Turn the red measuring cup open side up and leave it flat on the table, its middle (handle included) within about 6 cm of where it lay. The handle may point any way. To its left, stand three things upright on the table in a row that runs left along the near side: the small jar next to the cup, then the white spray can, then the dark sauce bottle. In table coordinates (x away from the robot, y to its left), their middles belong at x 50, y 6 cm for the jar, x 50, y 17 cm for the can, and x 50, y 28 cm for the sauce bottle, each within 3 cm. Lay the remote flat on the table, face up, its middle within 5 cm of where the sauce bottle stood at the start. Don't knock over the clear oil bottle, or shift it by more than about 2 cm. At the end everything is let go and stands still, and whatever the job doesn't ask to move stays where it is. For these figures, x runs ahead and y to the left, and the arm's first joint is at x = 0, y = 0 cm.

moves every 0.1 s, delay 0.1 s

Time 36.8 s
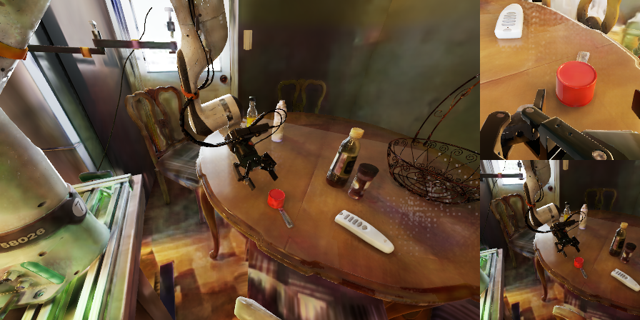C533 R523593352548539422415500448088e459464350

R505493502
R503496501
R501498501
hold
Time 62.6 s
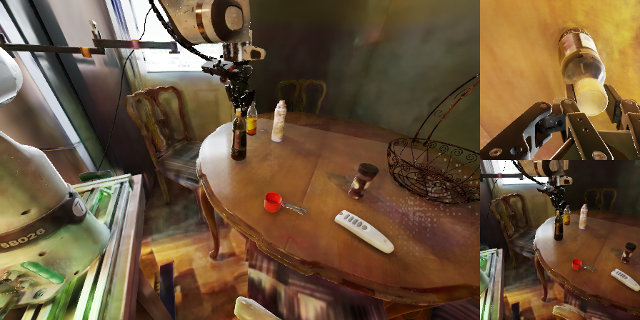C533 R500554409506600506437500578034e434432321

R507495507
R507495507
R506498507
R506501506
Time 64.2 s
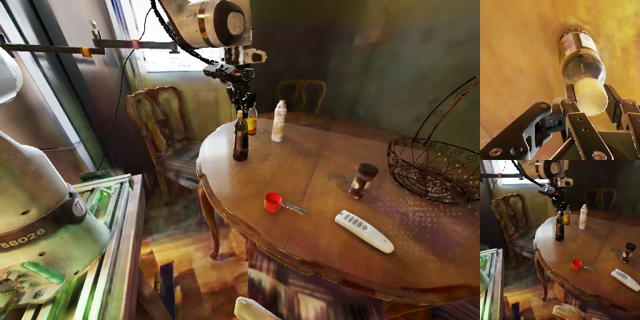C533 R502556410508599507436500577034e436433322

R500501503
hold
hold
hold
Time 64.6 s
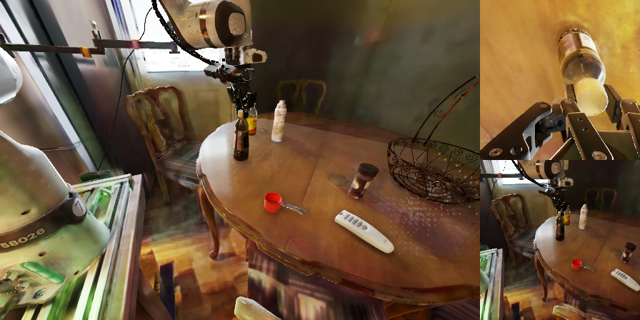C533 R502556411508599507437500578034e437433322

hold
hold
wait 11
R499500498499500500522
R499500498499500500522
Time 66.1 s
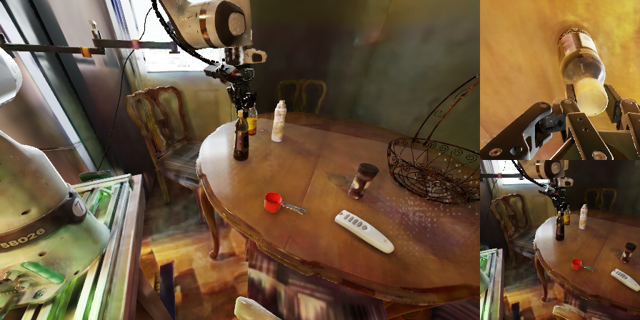C533 R502556411508599507437500578034e437433322

R499500498499500500522
R499500498499499500516
R500500498499499500507
hold
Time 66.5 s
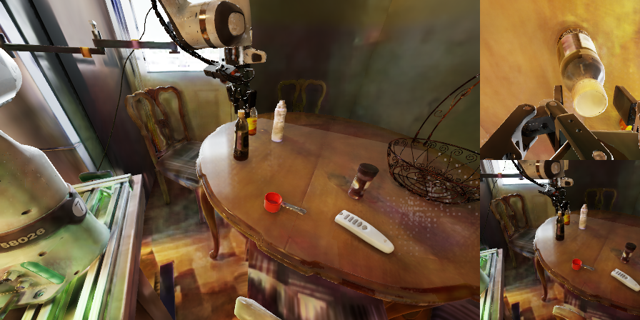C533 R502556411508599507437500578056e437433322

hold
hold
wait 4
R500489500500500500508
R500479499500500500508
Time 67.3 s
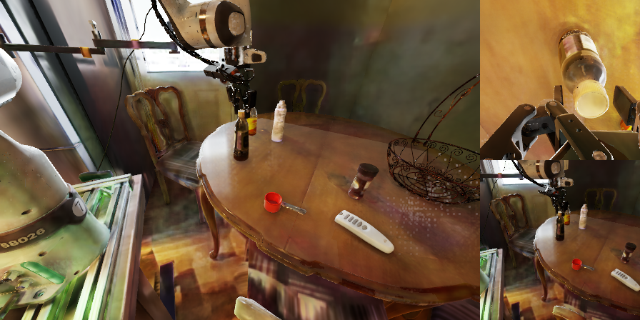C533 R502556411508600506437500578057e437433322

R507466507502499499519
R513457514503498498513
R530467532506496496515
R544481548507494495505
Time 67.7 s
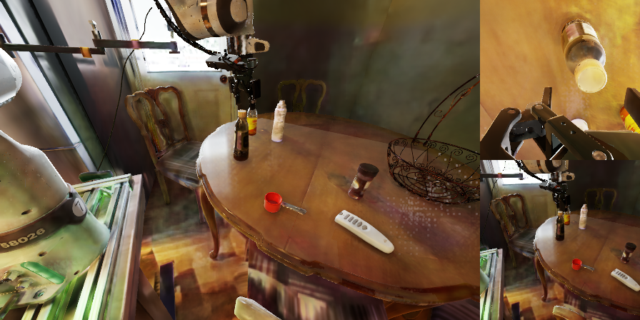C533 R506548413511599507437502577077e436433322

R555496559508492494507
R564509568509491494500
R569517573510490494506
R572520577511490493500
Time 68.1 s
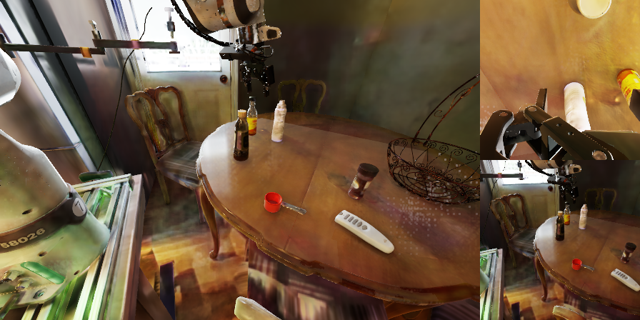C533 R520542427518597514432502573085e443437326

R568519573510491494500
R562516568510492494500
R549512557508494495500
R539509546507495495500
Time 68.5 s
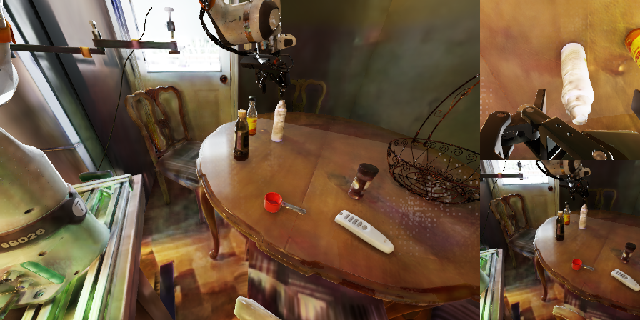C533 R535545442522595521428501569087e456449334

R526506532506496497500
R516504522505497498500
R510502514504497498500e503510508
R507500510503498498500
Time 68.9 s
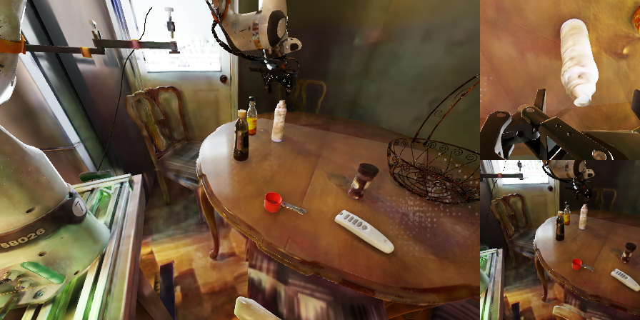C533 R544548451524594525426501567087e462457340

R504500509503498499500
R502500510504498500500
R502502508503499500500
R502503504
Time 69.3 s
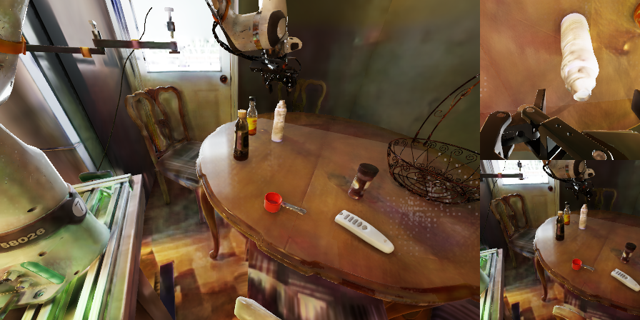C533 R545547452525593526425501566087e462458341

R501503502
hold
hold
hold
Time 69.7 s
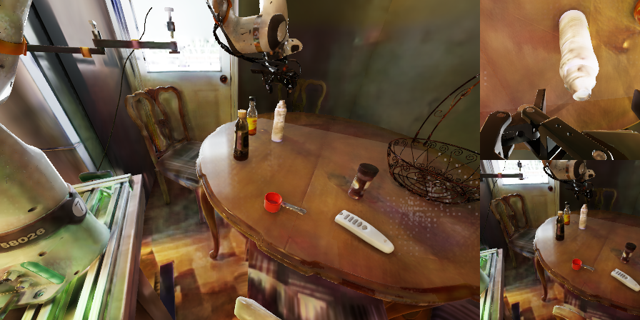C533 R545548453525593528425500566087e462459341

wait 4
R501509499
R503519500
R505528502
R507534505
R508532507
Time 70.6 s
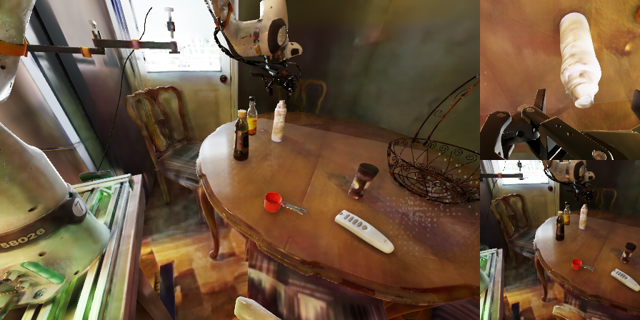C533 R546552453524593527425500566087e463460342

R509528509
R509524510
R510521510
R510520510
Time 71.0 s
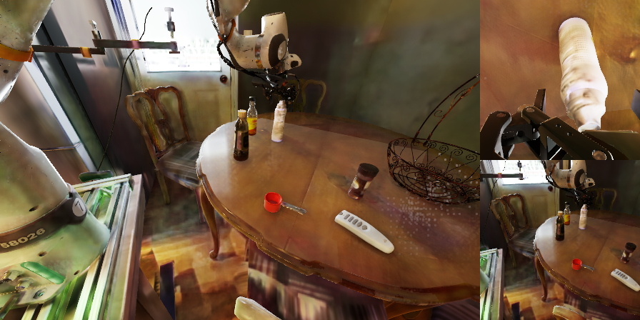C533 R547561454523593528425499566087e465466345

R511521510
R510518508
R510516507
R509510505
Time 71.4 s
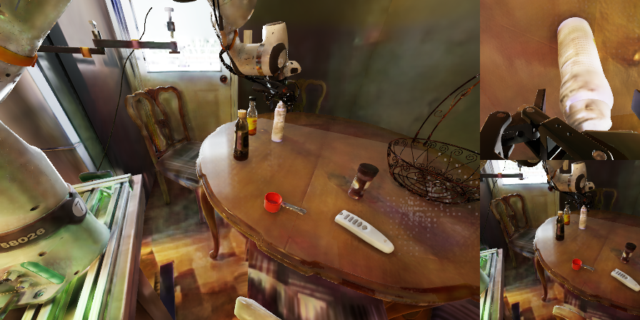C533 R548566456523593528425499566087e467470347

R507505504
R506501503
R505500502
R505500501
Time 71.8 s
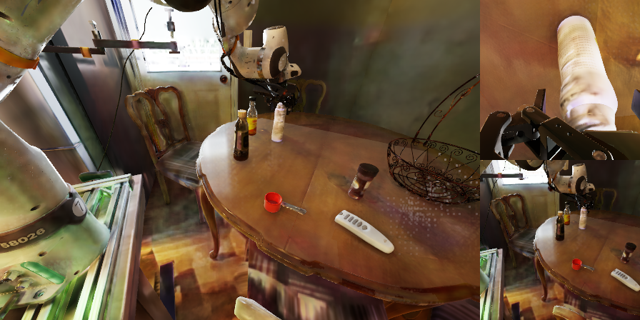C533 R549568457523593528425499566087e468472348

R504501500
R504502500
R502502500
R501501500501501500460
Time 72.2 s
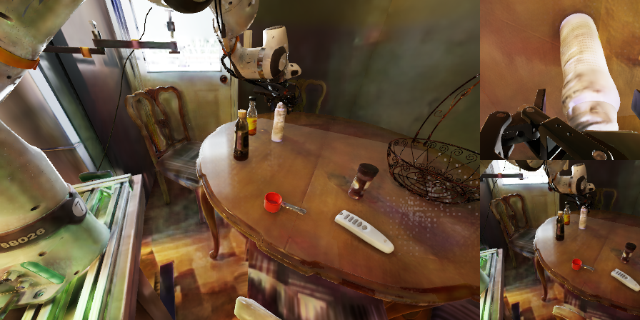C533 R550569458524593528424501565087e468473348

R501500500501501501460
R500499500501501501460
R500499500501501501460
R499499499500501501460
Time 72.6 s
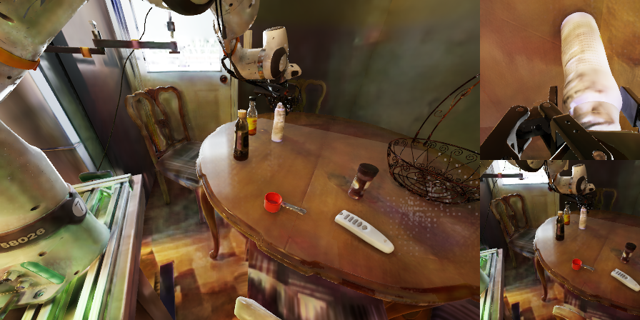C533 R550569458525593528424501565061e468473348

R499500499500501501460
R499500499500500501460
R499500499500500501460
R498500500
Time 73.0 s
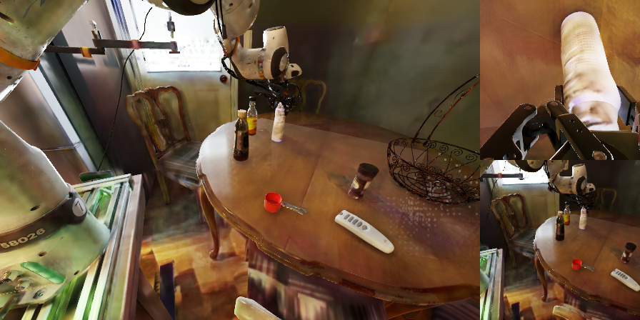C533 R550569458525593528425500566055e468473348

hold
R498500500
R498500500
R498493500
R498486500
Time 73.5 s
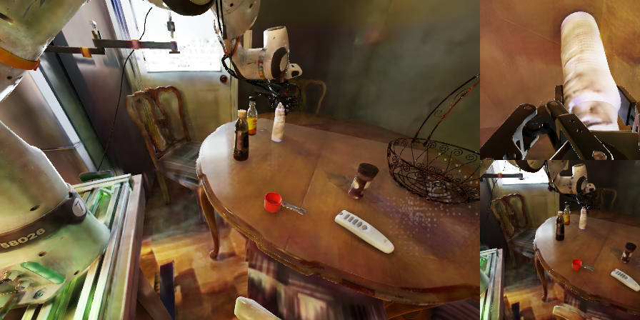C533 R550569458524593528425500566055e468473348

R499478499
R500471498
R501473496
R500478495
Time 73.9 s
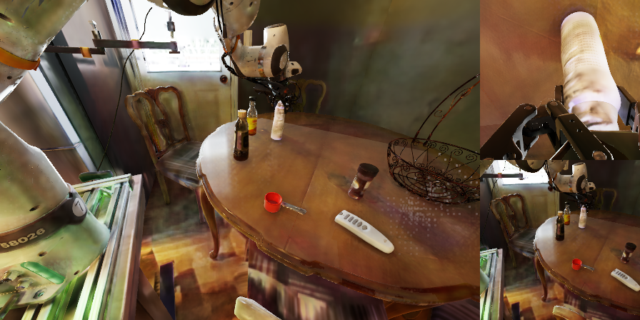C533 R550566459524593529425499566055e468473348

R499484494
R499488494
R498491495
R498493496
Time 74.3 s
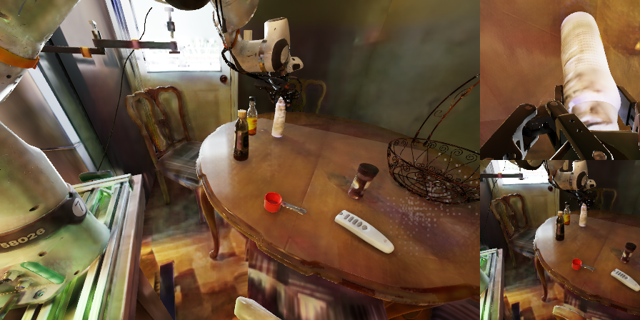C533 R551562459524593528425500566055e468471347

R498497497
R498500497
R498502498
R498502498
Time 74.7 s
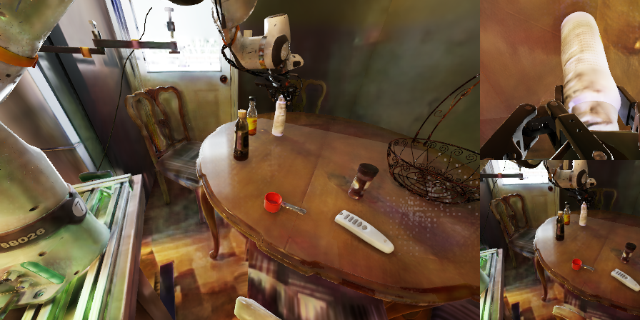C533 R550561458524593528425500566055e467470347

hold
hold
hold
hold
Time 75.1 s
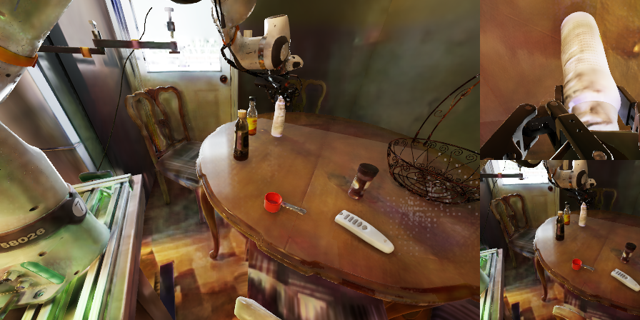C533 R550561457524593527424500565055e467470347

hold
hold
hold
hold
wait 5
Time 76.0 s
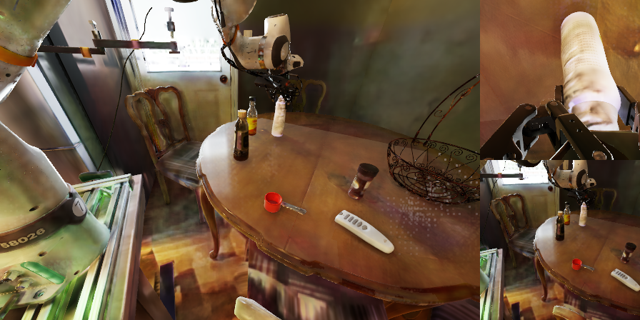C533 R550561457524593528424500566055e467470347

hold
hold
R498500489500503500490
R495499477500505500490
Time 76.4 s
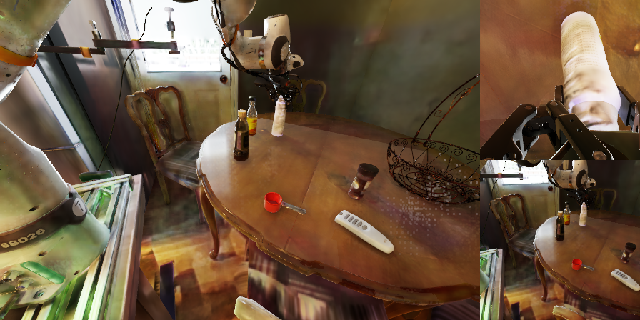C533 R550561457524593528424500565055e467469346

R489497455500511500490
R483494437500515500490
R474492420500519501490
R467490409499522501490
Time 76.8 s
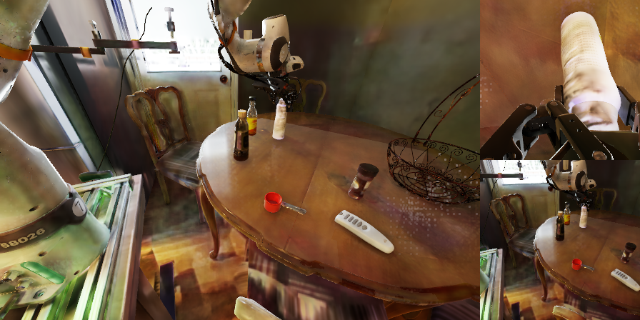C533 R550562448527592527430500572055e464462343

R458490404499523501490
R451490404499523501490
R444491408499523500490
R440492412499523500490
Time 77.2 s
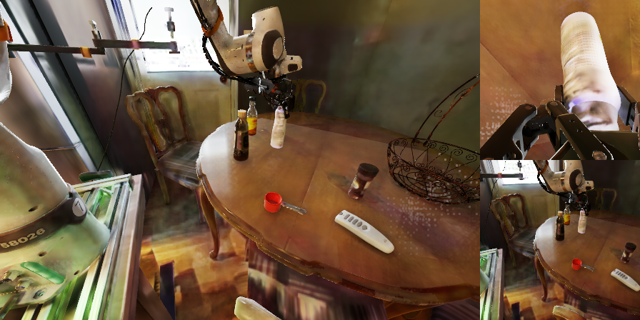C533 R542560422531593520448499585055e454446333

R435493418499522499490
R432494424500522499490
R434498435500519499490
R439501445501517499490
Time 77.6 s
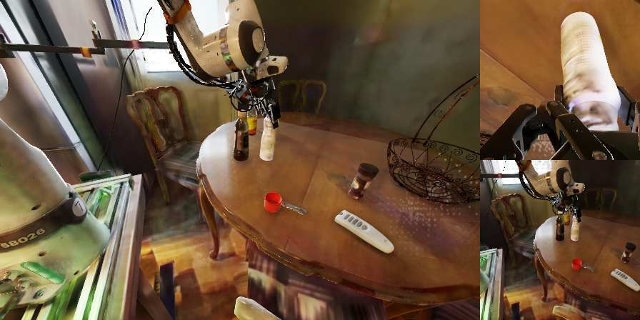C533 R527561397534593511469500595055e440435323

R457510465501512499490
R474517481501507498490
R489514495500503498490
R499508503
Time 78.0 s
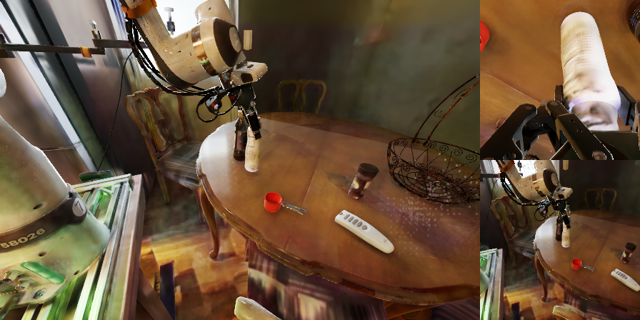C533 R513564384535593507481500598055e432430316

R504503507
R506501509
R506501509
R506501509
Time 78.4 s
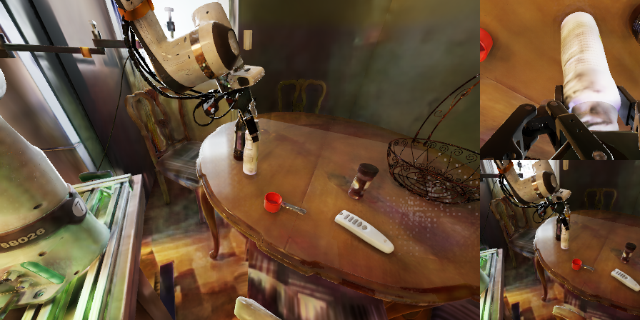C533 R512565383535593507482500598055e432430316

R506503509
R506506508
R505509506
R504510504
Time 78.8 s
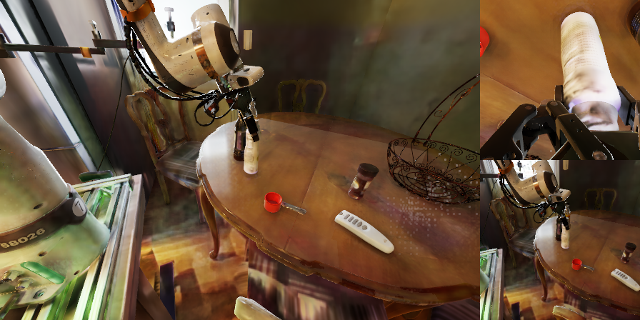C533 R512566385537593507481500598055e433430316

R504509503
R504508503
R504505503
R504503503
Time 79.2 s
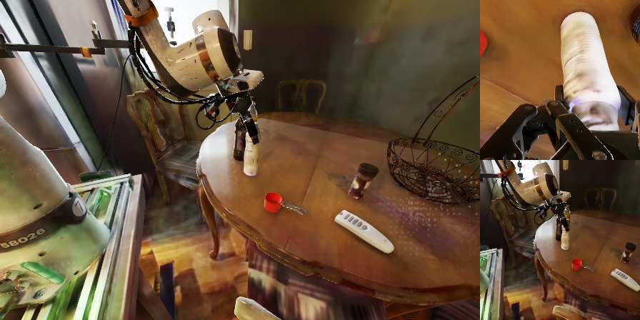C533 R512568385536593507481500598055e435431318

R504502503
R503502502
R503502502
R503502502
